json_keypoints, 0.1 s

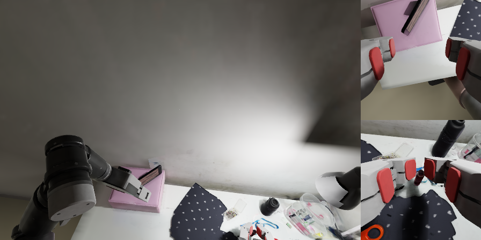R 250 -323 76, 66 -32 -68, -26 -95 19, 17. L 339 171 238, 20 -7 -98, -37 -93 -1, 106. Base. Camera 77 -1 905, 69 -2 -72, -1 -100 1
{"right": {"points": [170.6, -285.3, 157.3, 254.9, -306.1, 72.4, 245.4, -340.7, 79.3]}, "left": {"points": [314.8, 178.7, 355.5, 315.3, 112.4, 237.4, 361.8, 229.1, 238.9]}, "base": [0.0, 0.0, 0.000]}

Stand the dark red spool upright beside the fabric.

{"right": {"points": [170.8, -283.5, 156.3, 255.1, -304.5, 71.6, 245.7, -338.7, 78.4]}, "left": {"points": [314.8, 178.9, 355.5, 315.2, 112.4, 237.5, 361.9, 228.9, 238.8]}, "base": [-0.1, -0.1, 0.000]}
